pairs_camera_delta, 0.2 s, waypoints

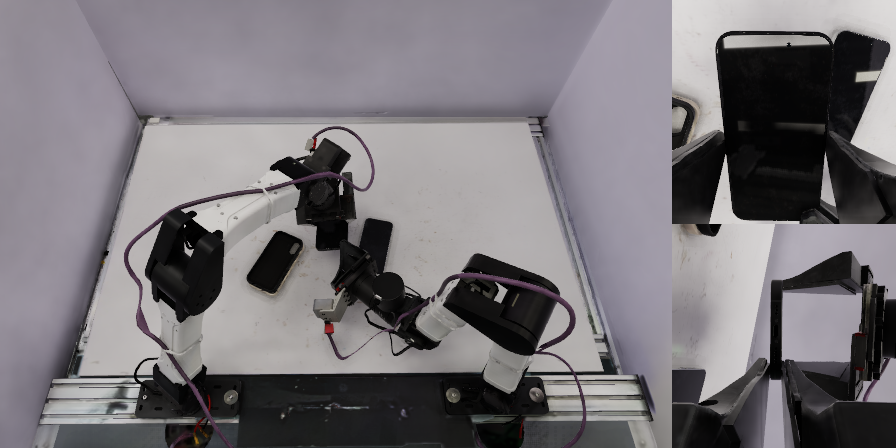R 16 54 963, -69 -50 53, -20 -57 -79, 8. L -9 -13 1005, 18 10 98, 98 -10 -17, 72. Camera 966, -1 -52 -86

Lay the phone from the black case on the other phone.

R: rotation rx=+0.0 ry=-0.1 rz=-0.1 grip=-8 | L: grip=-40
